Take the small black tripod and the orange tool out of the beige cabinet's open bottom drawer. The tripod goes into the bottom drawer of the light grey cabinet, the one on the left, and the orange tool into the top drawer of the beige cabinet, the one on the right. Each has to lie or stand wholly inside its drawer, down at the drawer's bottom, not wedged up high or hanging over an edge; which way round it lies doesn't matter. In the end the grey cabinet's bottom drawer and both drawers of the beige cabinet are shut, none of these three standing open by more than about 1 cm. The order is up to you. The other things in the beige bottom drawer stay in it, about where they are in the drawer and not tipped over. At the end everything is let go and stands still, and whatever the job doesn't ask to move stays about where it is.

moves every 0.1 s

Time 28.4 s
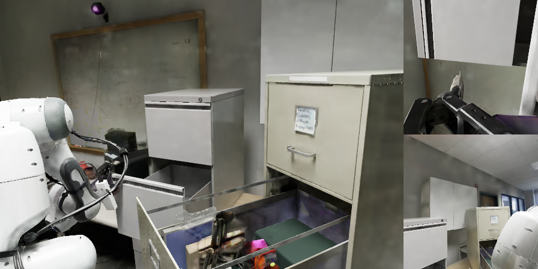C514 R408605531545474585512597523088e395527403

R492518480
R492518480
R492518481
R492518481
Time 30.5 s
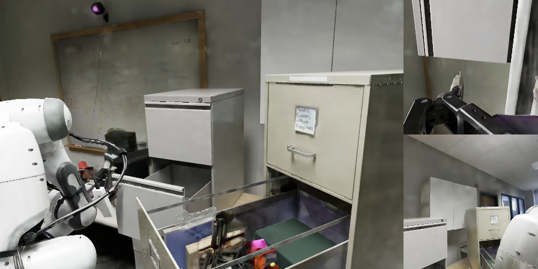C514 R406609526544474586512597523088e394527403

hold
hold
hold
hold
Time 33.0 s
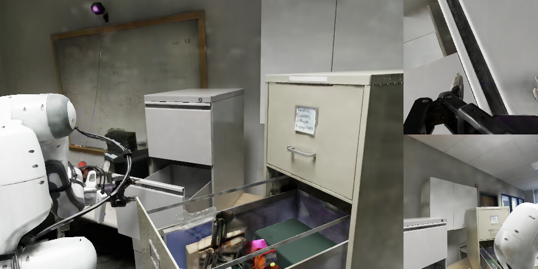C514 R435621509588518544469592524088e400523398

R540500477496519520500
R540499475495519520500
R541497473496518520500
R542496472496518520500
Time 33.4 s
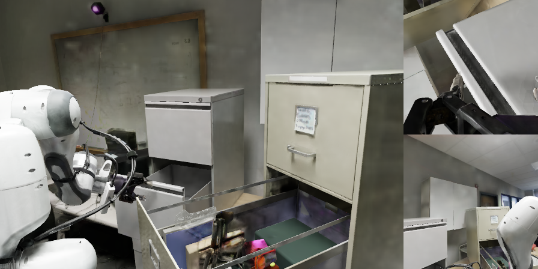C514 R447620503589538527455584529088e406521392

R542494470496517520500
R542493469497516520500
R531495475497512515500
R530494474498511514500
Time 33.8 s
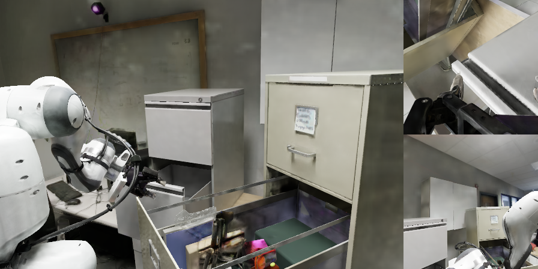C514 R460616496583554514445575536088e411518385

R530495472498512514500
R527497473498511513500
R530494470498511514500
R531492468499511515500
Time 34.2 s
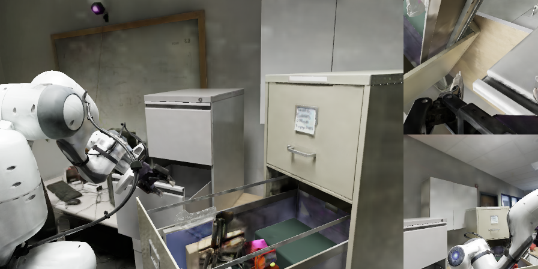C514 R469614490576565506439567543088e414517379

R530492468499511515500
R530490465500511515494
R529490463500510514494
R528490462500510514500
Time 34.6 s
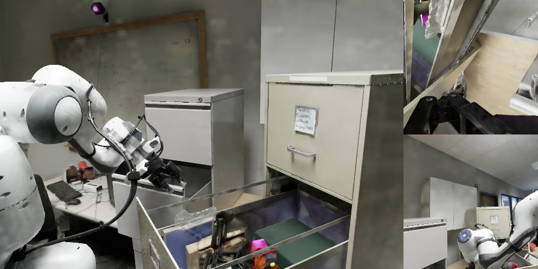C514 R479609481566575500436556552082e418516371

R519494470500507511500
R517495468500507511500
R517495465501508511500
R519495460501509512500
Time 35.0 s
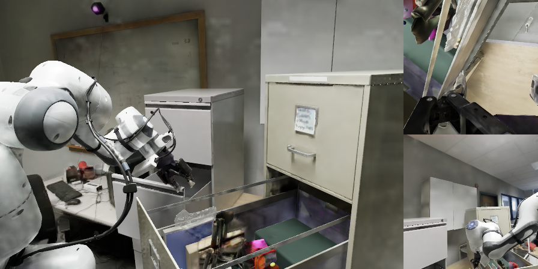C514 R487605474558582498434548559082e420516364

R520493455501510512494
R519492452502510513494e500502467
R515493454501509512500e498503469
R513494453501509511500
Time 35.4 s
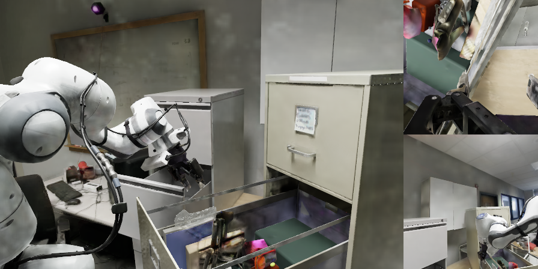C514 R495600463549587499436537567075e421517355

R512495452501509511500
R507498458500508510500
R505500461500508509495
R503502464500507509495
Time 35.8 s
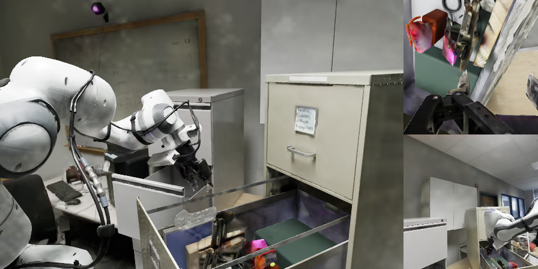C514 R501597453542591500439529574072e420518347

R502505466500507508494
R502506467500507508500
R501509469500507508500
R500511471500507508500
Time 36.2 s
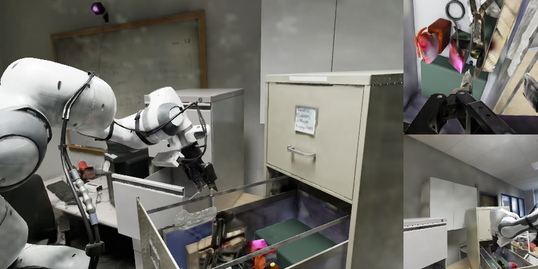C514 R504596446537593501442522579068e420519342

R497512477499505507500
R496514480499505506500
R495515484499504506500
R495516485499504506500
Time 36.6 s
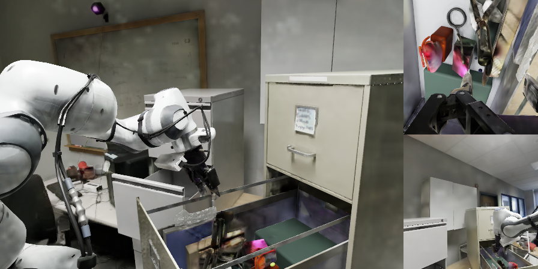C514 R505598442534594502445518581068e420520340

R495514488499504505500
R495515491499504505500
R495516493500504504500
R495517495500504504500
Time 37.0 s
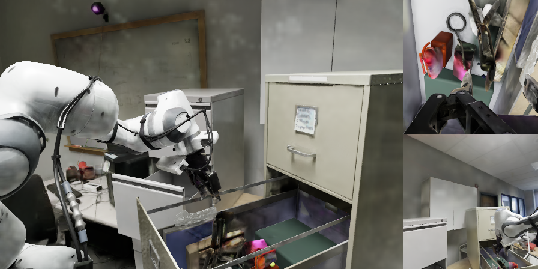C514 R506600440531595502446516583068e420520339

R495517495500504504500
R495514496499504504500
R495512496499503503500
R495510497499503502500
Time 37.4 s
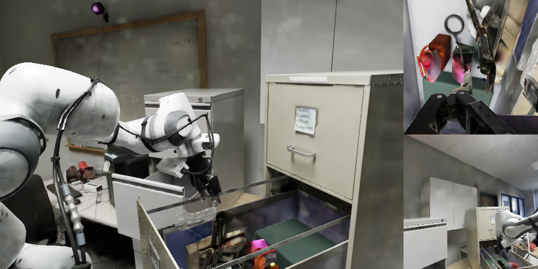C514 R506601440530595503447514584068e421521339

R495510497498503502500
R495509496498503502500
R495509496498503502500
R496508496498502502500
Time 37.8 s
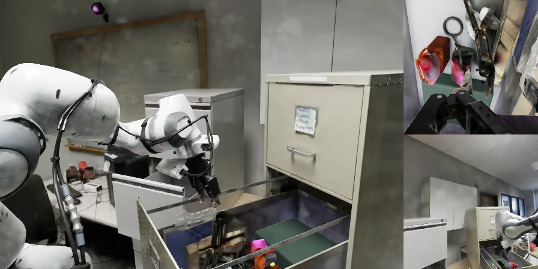C514 R505603440529596503448514584068e421521339

R497505497
R499503498
hold
hold
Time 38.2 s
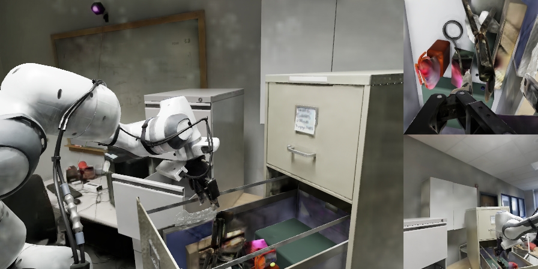C514 R505604440528596502448514584068e421520340

R500498499
R500498499
R500497499
R500497500
R500497500
R500497500
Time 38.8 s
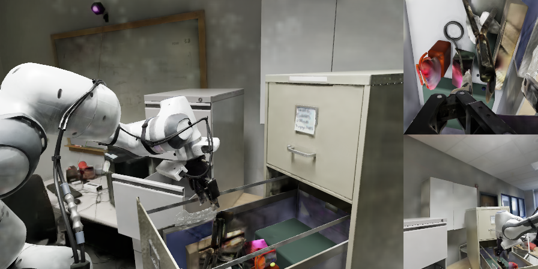C514 R505604439528596501449514585068e421520340

hold
hold
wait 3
R504515500
R508529500
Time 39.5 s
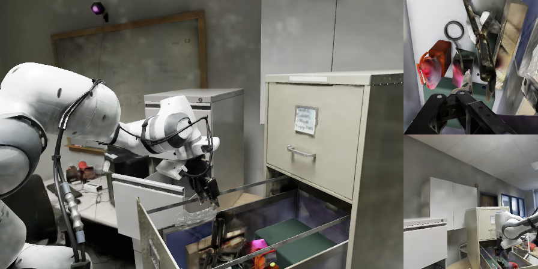C514 R505604439528596500449515585068e421520340

R509531501
R512538502
R514541503
R514541503
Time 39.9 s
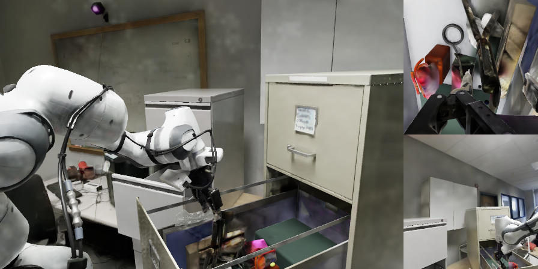C514 R507614439527596500449515585068e422519345

R514539503
R512533503
R510527504
R507521505501498498500
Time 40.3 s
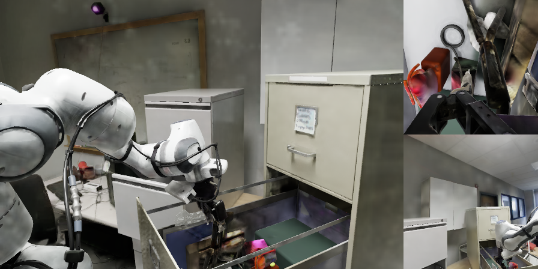C514 R510622438527596499451515586068e423518350

R505516505501497498500
R503512505502497499460
R501509506502497499460
R500507505502497499460
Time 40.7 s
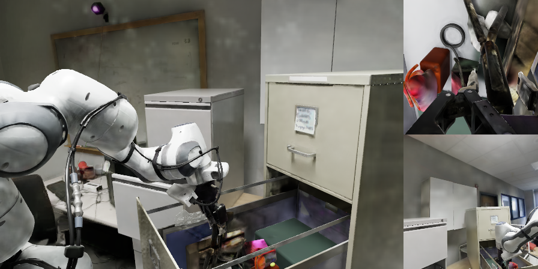C514 R511624438528596498451516586049e424518352

R500506505502497499460
R500506505502497499460
R500506504501497499466
R499506503501498499469
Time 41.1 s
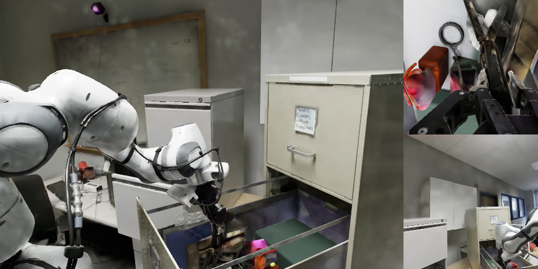C514 R511624439528596500450515585032e424518352

R499506503501498499469
R499502502501499499469
R498498502
R498491502
R498484502
R498475502
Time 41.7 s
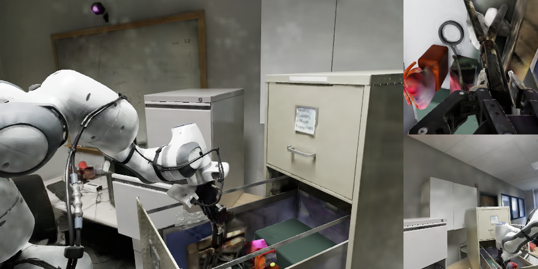C514 R511624439528596500450515585032e424518352

R498466502
R499453502498497498490
R500442501496496496490
R501434502495495494490
